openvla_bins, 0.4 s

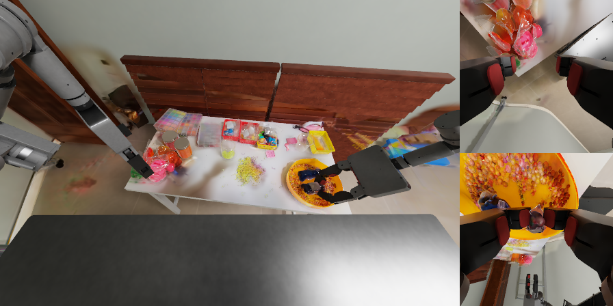R 433 179 725, -54 48 69, 1 82 -57, 7. L -369 44 605, -1 57 82, 71 59 -40, 106. Base. Head 0 55. Camera 738, 0 -57 -82

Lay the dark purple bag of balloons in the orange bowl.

129 128 130 129 128 128 55 128 128 128 128 128 128 255 128 128 128 128 128
